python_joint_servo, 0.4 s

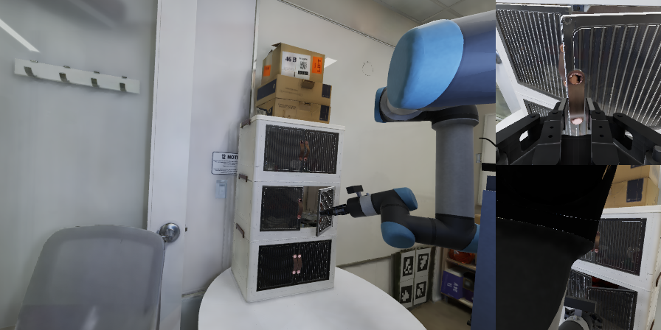R joints -229 -8 109 -230 -29 -47, 591 -147 425, 86 34 -38, 37 -93 -1, 22. Camera -68 461 628, 94 -35 -3, -35 -94 6
arm.servo_j([-3.996, -0.141, 1.901, -4.016, -0.509, -0.815])
arm.gripper.move(0.022)

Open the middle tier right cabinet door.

arm.servo_j([-3.996, -0.140, 1.904, -4.024, -0.515, -0.810])
arm.gripper.move(0.034)
